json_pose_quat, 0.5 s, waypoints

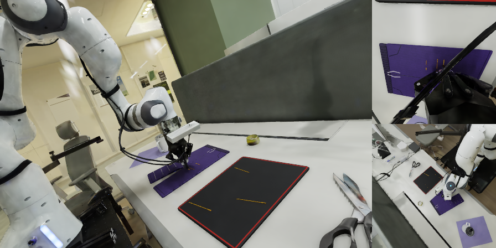R 478 22 31, -1 2 -100, -100 2 1, 0. Camera 167 -677 353, 48 86 -20, 77 -52 -37
{"arm": {"position": [0.478, 0.022, 0.031], "rotation": [0.005, -0.700, 0.714, 0.011], "gripper": 0.000}}

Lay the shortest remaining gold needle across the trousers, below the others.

{"arm": {"position": [0.460, 0.019, 0.018], "rotation": [0.001, -0.692, 0.722, 0.001]}}
